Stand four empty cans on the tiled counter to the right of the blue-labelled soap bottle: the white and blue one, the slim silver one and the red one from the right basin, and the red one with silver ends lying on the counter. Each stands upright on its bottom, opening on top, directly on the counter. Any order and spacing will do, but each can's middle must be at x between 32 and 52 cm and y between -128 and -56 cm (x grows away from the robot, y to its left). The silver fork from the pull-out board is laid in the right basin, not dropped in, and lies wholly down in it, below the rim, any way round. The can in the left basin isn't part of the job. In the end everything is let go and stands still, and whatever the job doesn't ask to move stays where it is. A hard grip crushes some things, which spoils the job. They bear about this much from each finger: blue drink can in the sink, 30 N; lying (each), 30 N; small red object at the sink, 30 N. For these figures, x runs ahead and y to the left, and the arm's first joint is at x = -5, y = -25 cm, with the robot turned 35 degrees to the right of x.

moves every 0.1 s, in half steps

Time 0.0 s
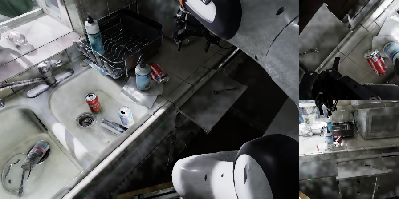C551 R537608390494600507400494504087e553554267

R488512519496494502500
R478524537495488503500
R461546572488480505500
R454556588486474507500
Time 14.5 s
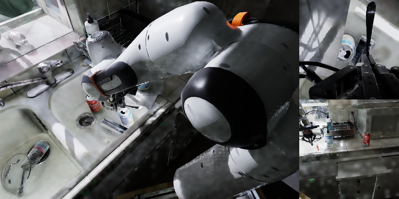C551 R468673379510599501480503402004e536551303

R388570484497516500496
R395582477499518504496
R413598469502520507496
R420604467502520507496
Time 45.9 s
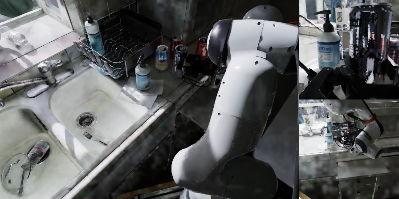C551 R532654431402495521521501598057e563570345

R501534499
R501526499
R501512499
R501506499
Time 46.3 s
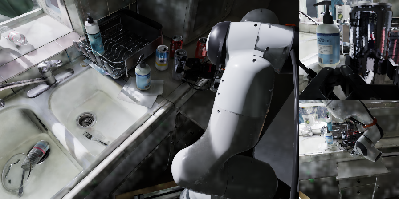C551 R532659431402495521521500598057e563573348

hold
hold
hold
R500500497501500499531
R500498500501500499531
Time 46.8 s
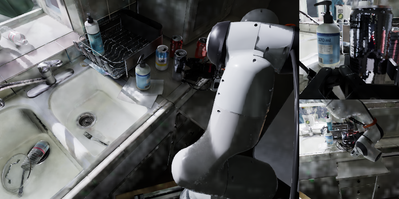C551 R532659431402495521521500598064e563573348

R500498500500500500528
R500500500499500499519
R522504493500500500511
R545504489
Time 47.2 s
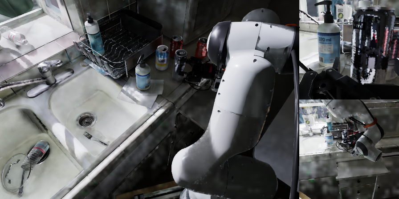C551 R534659430402496521521500598087e565573348

R582504482
R599504481
R584504483
R559504488
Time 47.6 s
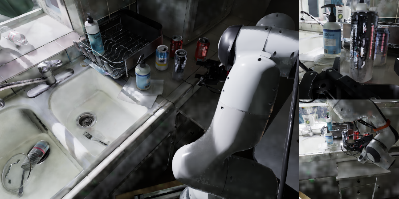C551 R552660426402495521522500598087e571576349

R520504496
R504502498
hold
hold
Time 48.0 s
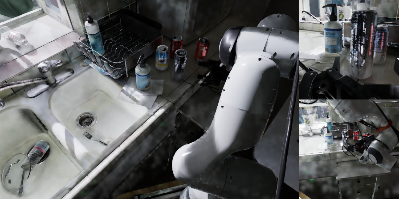C551 R554660426402495521521500598087e572577349

hold
hold
hold
hold
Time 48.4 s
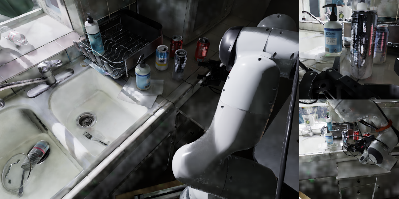C551 R554660426402495521521500598087e572577349

hold
hold
hold
hold
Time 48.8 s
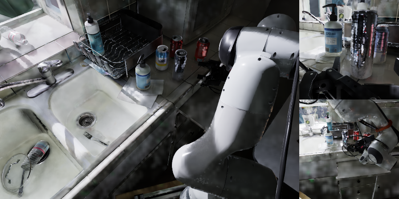C551 R554660426402495521521500598087e572577349

hold
hold
hold
hold
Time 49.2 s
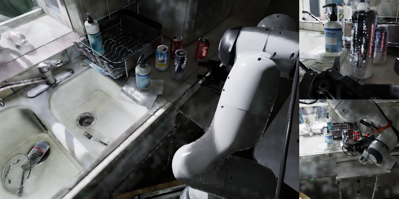C551 R554660426402495521521500598087e572577349

done
